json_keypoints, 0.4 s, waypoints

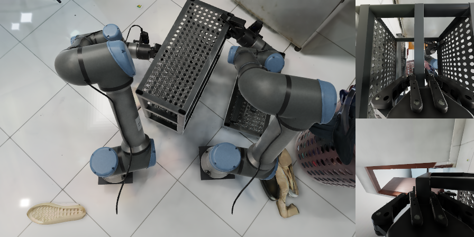R 577 -263 366, 52 79 32, 15 28 -95, 29. L 510 -53 195, -15 -99 0, 0 0 100, 27. Camera -123 -33 1273, 28 -3 -96, -4 -100 1
{"right": {"points": [515.0, -358.3, 327.2, 573.2, -270.0, 389.0, 580.7, -256.0, 342.3]}, "left": {"points": [527.4, 65.4, 195.4, 509.9, -53.4, 218.8, 510.0, -53.4, 171.9]}}

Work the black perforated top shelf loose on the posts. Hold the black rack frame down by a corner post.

{"right": {"points": [515.1, -358.1, 329.9, 575.1, -266.6, 380.2, 578.3, -260.5, 361.1]}, "left": {"points": [526.3, 65.8, 194.5, 510.1, -53.0, 205.1, 510.1, -53.1, 184.7]}}
